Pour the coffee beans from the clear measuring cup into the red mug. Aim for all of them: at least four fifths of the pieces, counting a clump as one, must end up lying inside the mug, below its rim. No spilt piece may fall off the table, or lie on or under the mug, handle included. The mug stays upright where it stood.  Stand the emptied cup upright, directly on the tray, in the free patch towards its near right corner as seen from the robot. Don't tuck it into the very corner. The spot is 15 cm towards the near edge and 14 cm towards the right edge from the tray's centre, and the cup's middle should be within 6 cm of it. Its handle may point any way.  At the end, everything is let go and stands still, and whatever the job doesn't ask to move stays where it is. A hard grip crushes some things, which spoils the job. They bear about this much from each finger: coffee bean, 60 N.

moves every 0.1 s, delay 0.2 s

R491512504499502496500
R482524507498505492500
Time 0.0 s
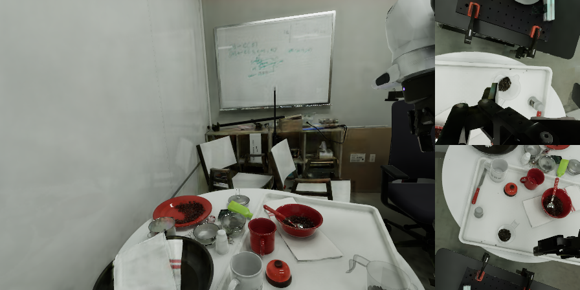C514 R614539356505594466468469410082e693446299

R470541512497509487493
R459553516495511483493
R452561519493513480492
R448566522492514477500
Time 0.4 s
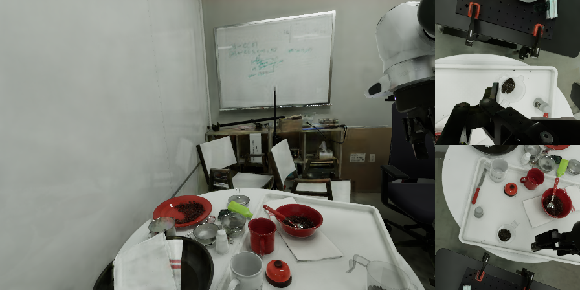C514 R611546358509593465462471412078e686444304

R447568524492515476494
R447570524492516475500
R448570524493516475494
R449570524493516475500
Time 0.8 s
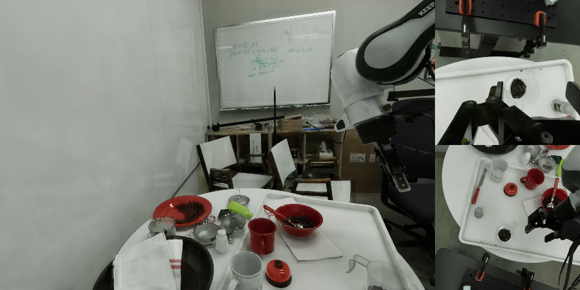C514 R600564362522588458446475420070e658441320

R453567521493516475495
R457563518492516476500
R462555516492515477494
R465549514493513479500
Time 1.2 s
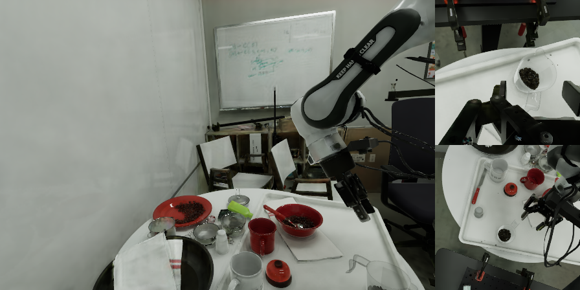C514 R588584367534579449430485430063e629452336

R470539512494512482494
R474532510494510485500
R481519507495508490500
R486508505496506494500
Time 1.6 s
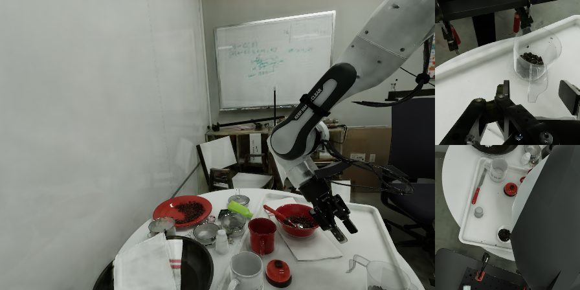C514 R580599370542569441421496439056e612469347

R491500503497504497500
R493495501498504498500
R494493499498503499500
R495493498498503499500
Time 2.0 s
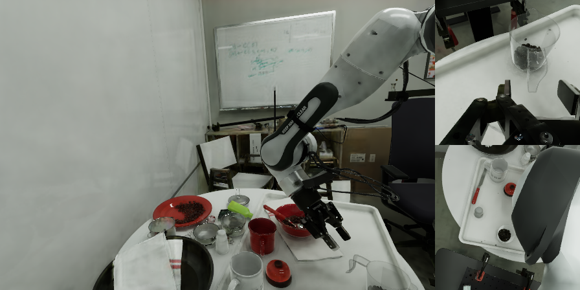C514 R577604372544566439419500442055e606478350

R496495499498503499500
R498498499
hold
hold
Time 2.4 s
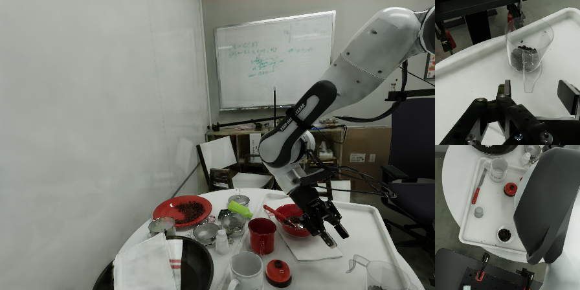C514 R576602372543564437417500444055e607478351

R500502499
hold
hold
hold
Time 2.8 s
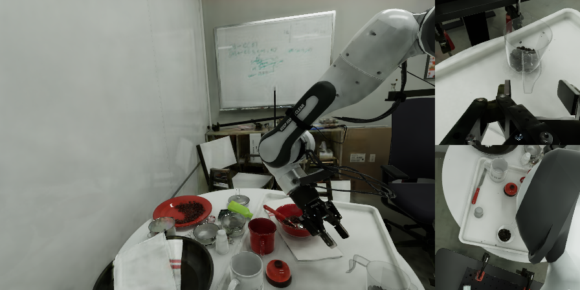C514 R576603372543564436417500445055e607478351

hold
R505503492
R510506482500498500500
R515511475
R518515472
R517516474502498501494
R517515477503498502494
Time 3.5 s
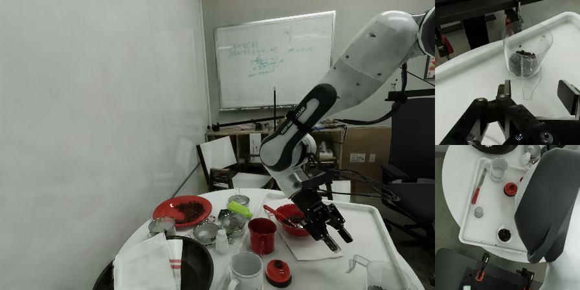C514 R578604368544562435417500444055e606478351

R514512481503499503484
R513509484503499503489
R510504489502499503471
R507500493502499503479
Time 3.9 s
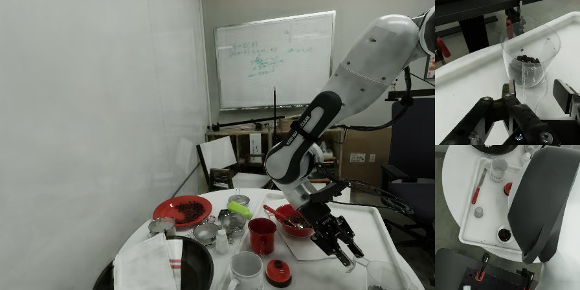C514 R581610362545561435418501443041e606478349

R504498496502499504481
R503498497502499504491
R503498497502499504491
R503498497502499504491
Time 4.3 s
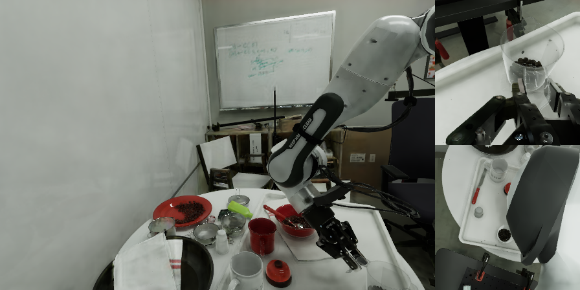C514 R582611360545561435417502444025e606478349

R503498497502498503490
R503499497501499502490
R502500498
R502500500
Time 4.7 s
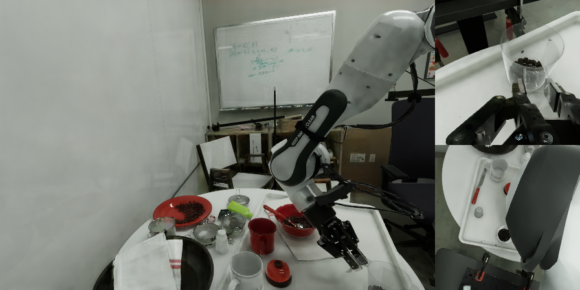C514 R583610360544563436418500443025e607476348

R502501502
R501501502
R500501502
hold
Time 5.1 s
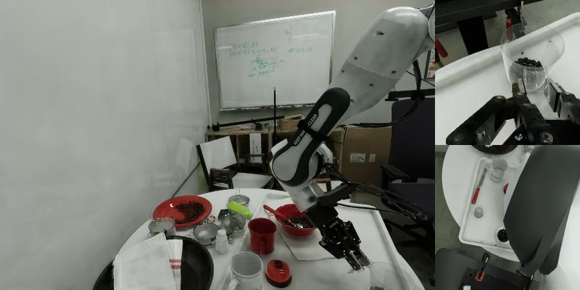C514 R583610359544564437418500443025e607475347

hold
R498485501
R497470502500499500490
R491449505501490501490
R486431507502482501490
R478426512505471503490
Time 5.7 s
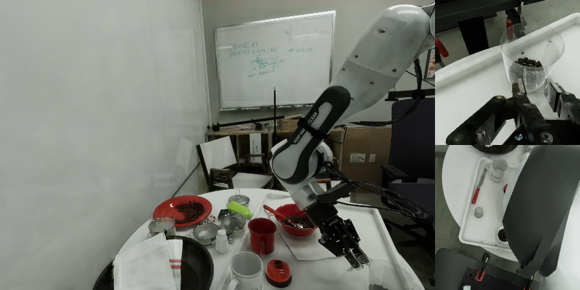C514 R583608360543565437418499443025e608473346

R472429516508465505490
R466440519510462508490
R463450522510461510490
R460460525510462513490
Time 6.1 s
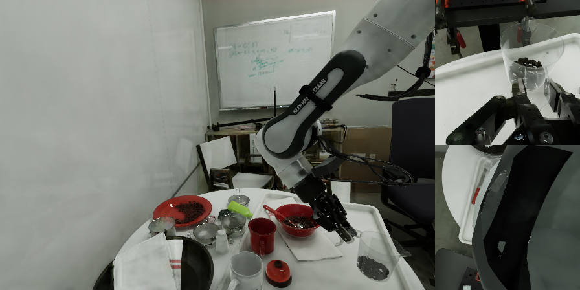C514 R575589363553570453435498424025e611465339

R457468529509463515490
R452476532508464518490
R450480533507464520490
R447484533505465522490
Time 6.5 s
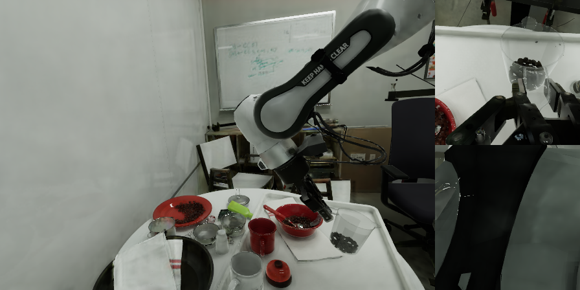C514 R562577367554582480468498405025e614460332

R445485533504465523490
R444488532501466523490
R444490532500466524490
R446494531497468523490
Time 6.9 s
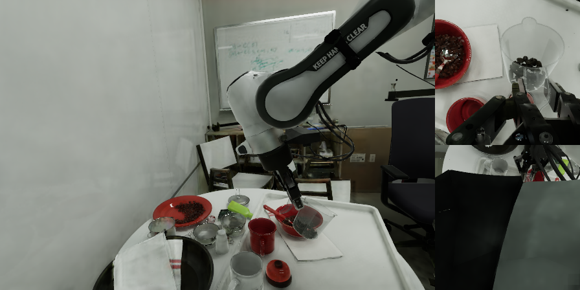C514 R545573375536593499502498400025e617457330

R447496531496469523490
R450498526494473521490
R451500523492476519490
R456503519492480516490
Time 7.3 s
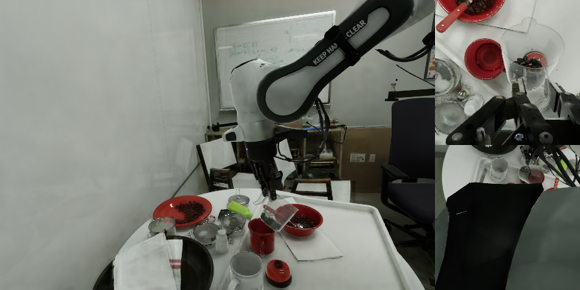C514 R529571383512599504534500406025e618457332

R458505517492483514490
R468505513494488509490
R477504509496493506490
R484503506498497503490
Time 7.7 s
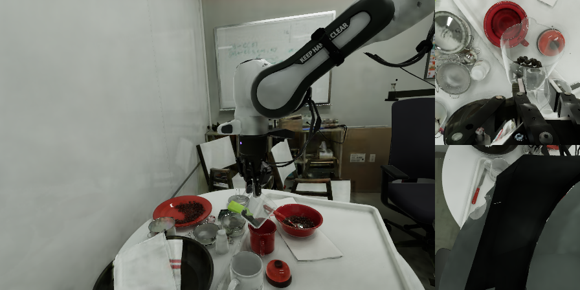C514 R519571388497600498552500415025e617459336

R487501503499498503490
R489501503
R490500503
R493501504
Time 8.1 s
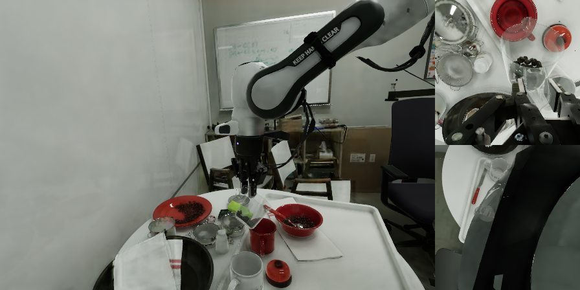C514 R517572389494600496555500417025e616461338

R495502503
R497502502
hold
hold
